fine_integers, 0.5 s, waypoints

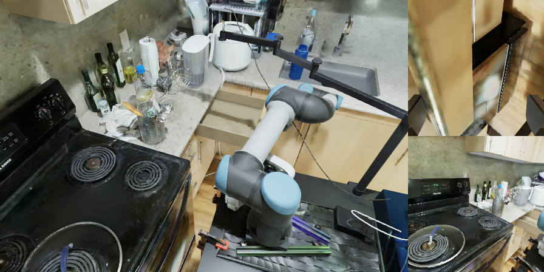R 706 33 50, -56 58 -59, -6 -74 -67, 76. Camera -482 92 1109, 68 20 -71, 28 -96 0
70581,3329,5030,-22937,-2079,7349,7623

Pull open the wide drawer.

70262,-172,4906,-23021,-2022,7374,7588
